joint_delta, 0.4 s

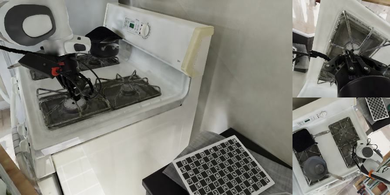R joints 7 -19 8 -168 3 155 4, 348 83 49, 9 1 -100, -13 99 0, 16. Camera 70 -466 410, 66 53 -53, 65 -76 4

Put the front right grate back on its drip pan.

R494542503507494534498484
